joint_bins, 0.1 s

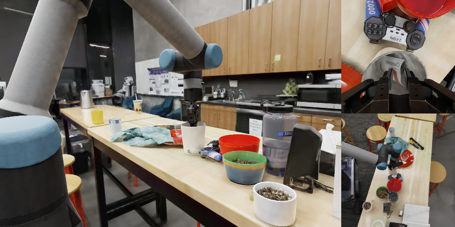R joints -188 -66 97 -112 -96 60, 576 28 103, -17 -8 -98, -91 -38 19, 22. Camera -105 -403 291, 77 61 -15, 62 -79 -5

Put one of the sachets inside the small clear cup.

127 125 133 120 131 125 65
